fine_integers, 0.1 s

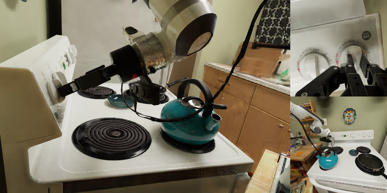R 480 609 228, 42 79 -45, -80 56 22, 18. Camera 111 807 370, 58 -74 -33, -75 -65 13
47974,60889,22758,-8651,19594,8110,1841

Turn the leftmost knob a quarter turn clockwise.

48036,60971,22856,-3302,22256,11144,1599
